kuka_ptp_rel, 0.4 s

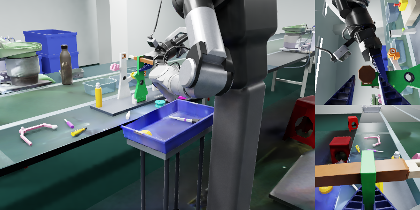R joints -80 -44 99 -72 -16 -42 -37, 406 77 178, -2 97 -25, 100 2 0, 12. L joints 28 31 -20 -126 -39 -22 132, 300 70 217, 72 -69 3, 7 2 -100, 39. Camera -569 1004 473, 64 -69 -33, -73 -68 1

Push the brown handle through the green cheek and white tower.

R: GRIP(0.0)
L: PTP_REL {A1 -0.96, A2 -0.03, A3 -0.52, A4 0.12, A5 -0.23, A6 0.88, A7 -0.33}
L: GRIP(39.8)
